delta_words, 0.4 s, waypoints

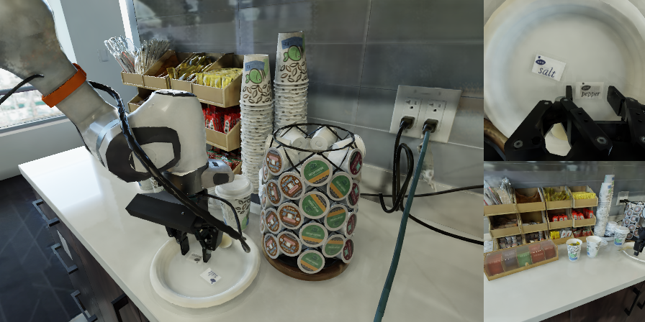R -118 434 466, -1 100 -1, -91 -1 42, 53. Camera 453, -2 42 91, 100 4 0

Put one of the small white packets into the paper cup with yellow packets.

R left 2 down 12 tipaway 0 close 1
